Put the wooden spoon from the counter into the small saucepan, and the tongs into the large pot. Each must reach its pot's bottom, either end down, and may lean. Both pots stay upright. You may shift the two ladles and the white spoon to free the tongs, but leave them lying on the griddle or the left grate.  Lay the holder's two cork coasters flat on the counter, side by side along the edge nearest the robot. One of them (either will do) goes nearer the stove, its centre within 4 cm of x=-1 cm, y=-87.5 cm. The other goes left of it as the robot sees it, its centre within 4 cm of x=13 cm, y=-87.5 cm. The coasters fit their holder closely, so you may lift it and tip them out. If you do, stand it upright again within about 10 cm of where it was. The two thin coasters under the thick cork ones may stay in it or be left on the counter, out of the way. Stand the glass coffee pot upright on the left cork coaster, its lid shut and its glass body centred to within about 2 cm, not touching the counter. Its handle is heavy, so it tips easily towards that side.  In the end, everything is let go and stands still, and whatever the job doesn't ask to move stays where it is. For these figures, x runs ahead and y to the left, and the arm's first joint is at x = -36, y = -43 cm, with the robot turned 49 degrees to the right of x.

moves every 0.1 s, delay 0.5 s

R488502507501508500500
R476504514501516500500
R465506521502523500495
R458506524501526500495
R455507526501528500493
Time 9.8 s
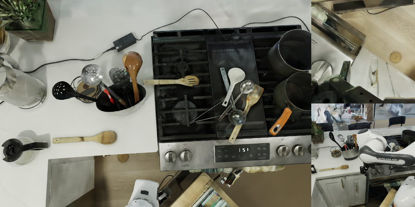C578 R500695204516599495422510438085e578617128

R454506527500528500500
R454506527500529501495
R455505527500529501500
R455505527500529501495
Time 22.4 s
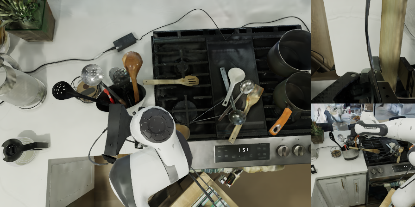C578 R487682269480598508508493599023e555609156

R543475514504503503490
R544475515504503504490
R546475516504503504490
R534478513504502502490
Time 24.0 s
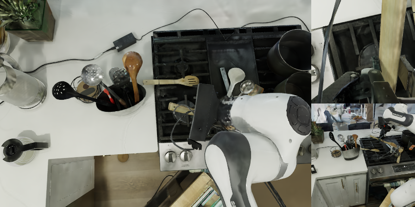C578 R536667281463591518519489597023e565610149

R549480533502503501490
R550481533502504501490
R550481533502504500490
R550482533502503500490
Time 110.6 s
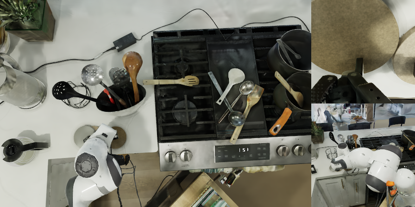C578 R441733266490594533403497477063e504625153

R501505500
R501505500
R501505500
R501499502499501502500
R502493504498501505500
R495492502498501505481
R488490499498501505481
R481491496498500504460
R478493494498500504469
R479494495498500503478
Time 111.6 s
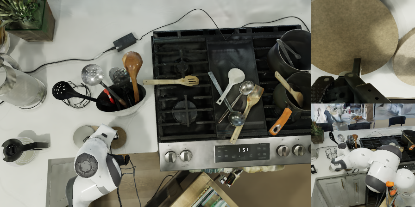C578 R441733266490594533403497477063e504626153

R482495497499501503468
R484496499499501502477
R488496502500501502481
R491499503500501502487
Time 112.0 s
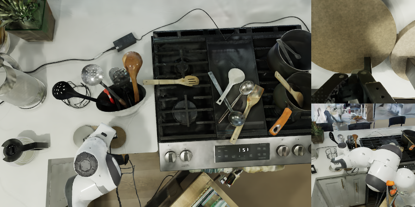C578 R439732266488594533403496477032e504625153

R494502504
R495503505
R495504504
R496504504
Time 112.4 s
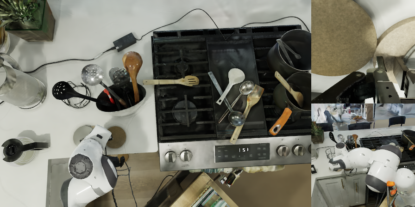C578 R435731264487594532403495477004e504626153

R496504503
R496504503
R497504503
R497504503
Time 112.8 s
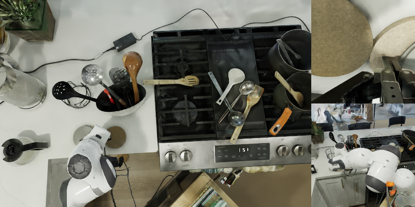C578 R435732264487594532403494478000e504626153

R497504503
R497504503
R497504503
R498504501500505501500
R500504500500509501500
R498504500500513500500
R495504500501515498500
R492504499501512497514
R490504499501508496511
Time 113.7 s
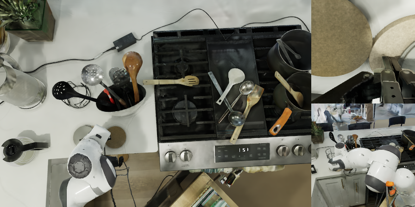C578 R435732265487594532403494478000e503626153

R489505499501504496520
R490506499501502496511
R490507499501502497521
R491507499500502498513
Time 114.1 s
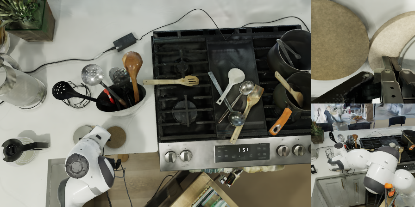C578 R434732265490594532401493490003e501628152

R490508499500501498523
R490509499499501498515
R489510500499501498523
R488511500499501498517
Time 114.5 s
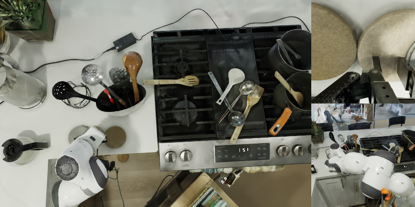C578 R431732265494594534400496493024e497632150

R489512501499501498521
R489512502498501499512
R491512501498501499523
R494510501499501500514
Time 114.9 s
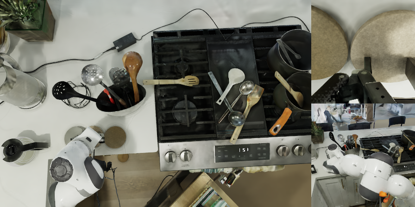C578 R428732265495594535400498493050e495634149

R496509500499501500512
R496507499499501500505
R494505499
R495505499
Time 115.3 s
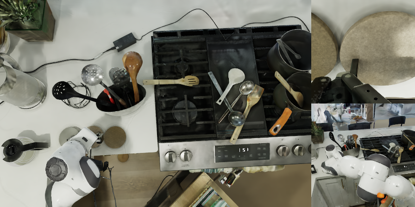C578 R426734265497594535400500493070e493636150

R495505499
R495505499
R495505499
R495505499
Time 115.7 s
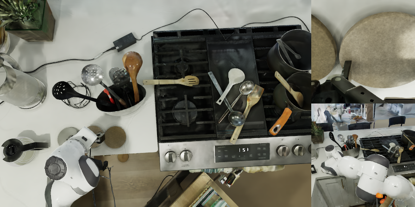C578 R426735265498594535400500494082e492637150

R495505499
R495505499
R495505499
R495493498
R495480498499499501500
R491466497500491502500
R487454497501482503500
R482445494501475503500
R478441492500472504500
R475446491500470505500
R474453490500469506500
R475462490501469506493
R474468491502469506493
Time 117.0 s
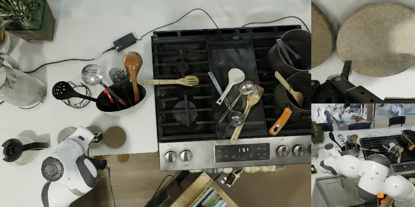C578 R423728265495593536402501483082e495635150

R473472492502469506492
R473474494502469505500
R471473495502469506493
R468471495502469507500
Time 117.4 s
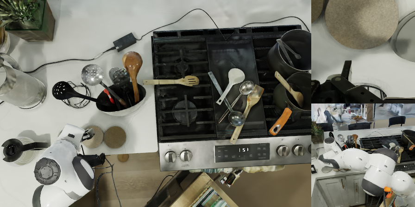C578 R416715263483593532410498456080e501628153

R466471494502469508493
R466471494502469507500
R466471493502470507493
R466471492501470507500
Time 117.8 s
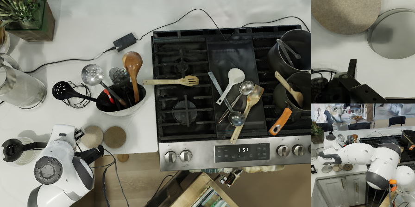C578 R410711260473592527427498432071e505625157

R465471492501469507493
R466471493502469507500
R466473496502469506493
R466476497503470506500
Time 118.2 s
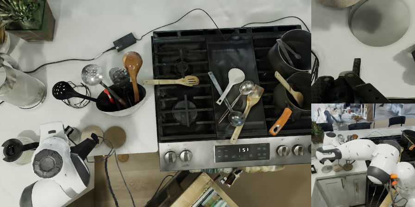C578 R401707258463591519449497414063e507624162

R460483497503470506494
R456488497503472506500
R462491499503478506500
R465496501503483505500
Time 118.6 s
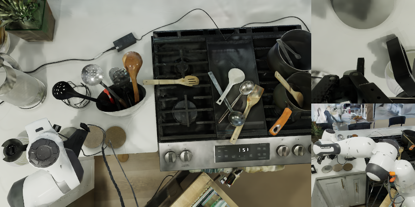C578 R393702254456590507477496403056e506626167

R469497501503486505500
R472496500503487505500
R474494500502489506500
R477492501502490506500
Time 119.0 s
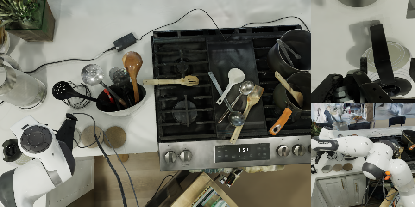C578 R385701251453588495503496400050e502630172

R480490502501491506500
R481489502501492505500
R482488501501492505500
R481488501502493505500
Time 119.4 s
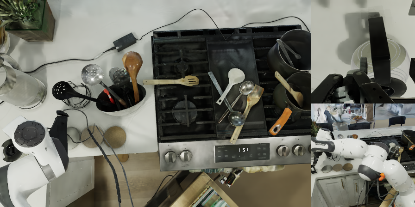C578 R379705250454588491513497401050e497635174

R483487500502493506500
R485485501501495506500
R488484501501496505500
R489482502501496505500
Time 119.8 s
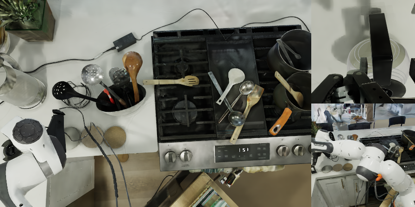C578 R377707250454588489519497402050e495638176

R490482501501496505500
R490482501501496505500
R493485501500497504500
R495491501500498503500
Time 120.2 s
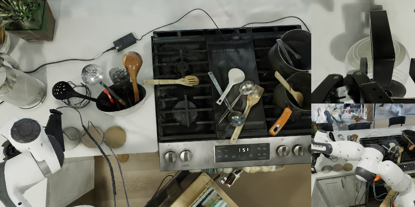C578 R375709250454588488521498402050e494640177

R498496501
hold
R500502500
hold
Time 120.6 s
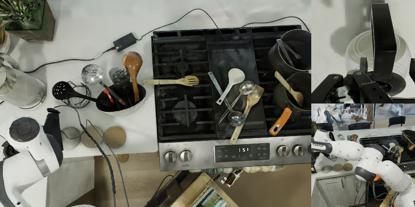C578 R373706250452587487523499403050e494640178

hold
hold
hold
hold
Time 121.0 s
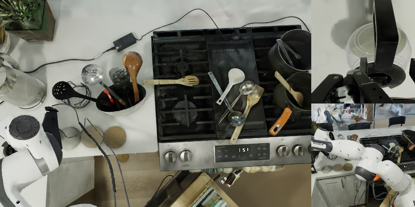C578 R372704250450586487525499403050e494640178

R495507498
R491514498
R489518497500501500500
R488519498
R488517500
R489513502502502501500
R490510503502502501500
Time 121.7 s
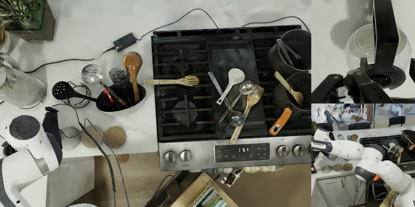C578 R372705250451586486525499403050e493641178

R490508503502502501500
R491507502502502501500
R491507502502502501500
R492506502e493507495
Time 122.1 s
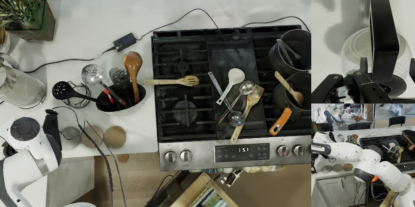C578 R370710248451586485525498403050e491643178

R493503502e494506495
R495502503
R497501503502501500460
R498500503502501500460
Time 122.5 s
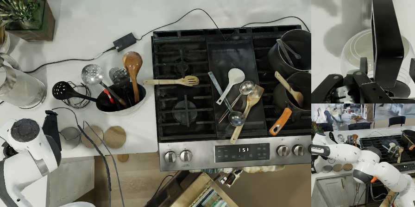C578 R368713248451586486525498403050e490645179

R499500503502501500460
R500500502502501500463
R500500501502501500472
R500501501501501500473
